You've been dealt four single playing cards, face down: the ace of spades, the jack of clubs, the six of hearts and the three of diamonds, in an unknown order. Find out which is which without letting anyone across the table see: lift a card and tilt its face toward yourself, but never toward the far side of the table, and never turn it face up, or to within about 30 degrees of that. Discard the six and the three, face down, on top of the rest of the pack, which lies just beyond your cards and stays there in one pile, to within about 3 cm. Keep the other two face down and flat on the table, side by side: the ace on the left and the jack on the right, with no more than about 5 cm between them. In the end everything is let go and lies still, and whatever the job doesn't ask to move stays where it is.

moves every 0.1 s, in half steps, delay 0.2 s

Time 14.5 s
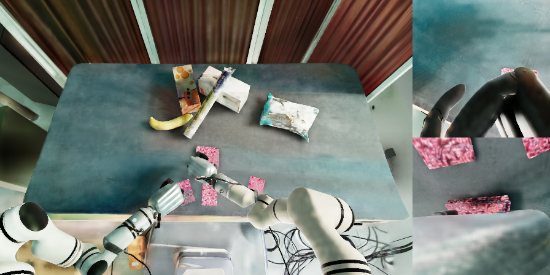C566 R498707317513591540403503525069e559614263 L465703291479590539592504539035e412610256

R604494453500508500488 L538522499
R603504451500506500484 L528526501
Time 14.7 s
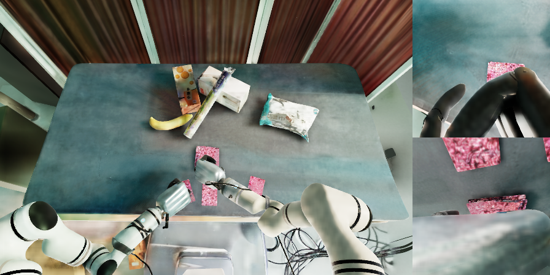C566 R506704313513591540404502527059e565611263 L470704290480590538592504539035e416612257

R600510451500506500489 L529526499
R601516448499504498493 L521520498
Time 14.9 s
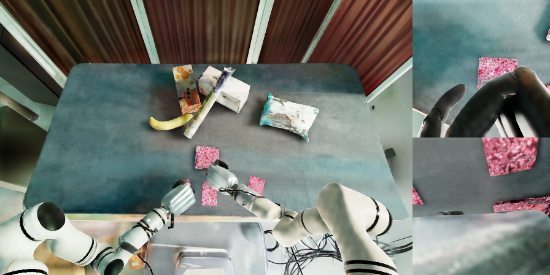C566 R516704308514591540404502529046e572611261 L473706290480590538592504539035e418615257

R600520446500504500500 L515516499
R583522455500506500500 L509512500
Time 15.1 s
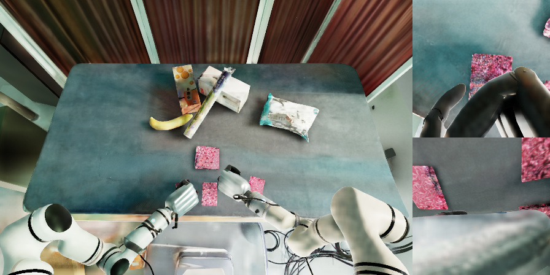C566 R526705303515591540405502531037e578611259 L476708290480590538592504539035e420617257

R565522464 L509512500
R539516480 L504508500
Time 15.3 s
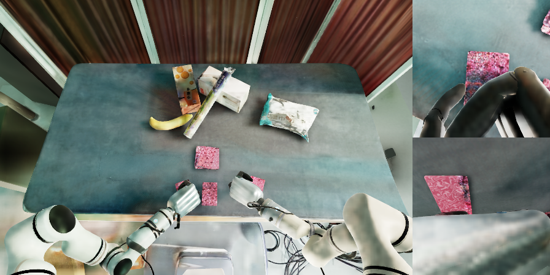C566 R536707297516591539405503532036e584613255 L477710290480590538592504539035e421619256

R527516486500502500500 L502504499
R510508493
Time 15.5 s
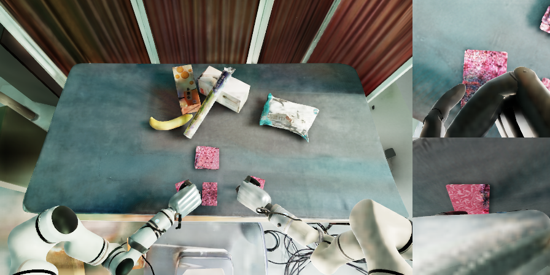C566 R542709295516591539406503533036e587615253 L478711290480590538592504539035e421619256

R502504495
hold
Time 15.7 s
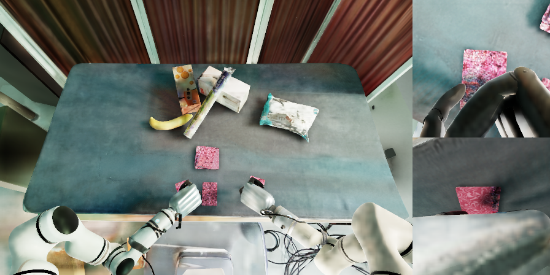C566 R544710294517591539406503534036e588616252 L478711290480590538592504539035e422619256

hold
R503508510 L495508512
